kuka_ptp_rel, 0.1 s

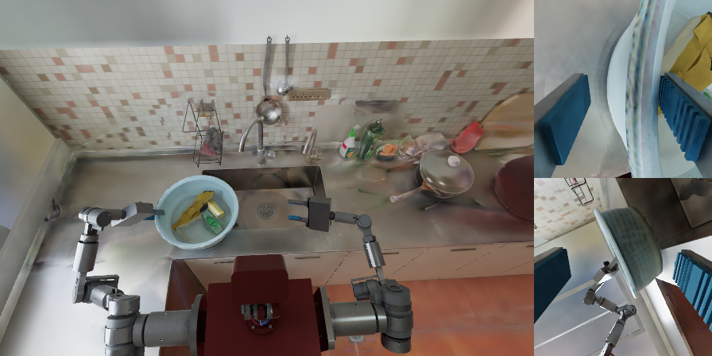R joints 127 -79 78 65 -91 68 40, 457 -143 345, 31 93 -21, -44 -5 -89, 74. L joints -114 -46 94 -103 -70 89 -31, 471 438 319, 38 -45 -81, 11 -85 52, 47. Camera -97 -2 1413, 56 -3 -83, -5 -100 1

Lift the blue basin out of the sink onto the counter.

R: GRIP(73.7)
L: PTP_REL {A1 -0.66, A2 0.26, A3 0.43, A4 0.90, A5 -0.16, A6 0.16, A7 1.05}
L: GRIP(45.1)
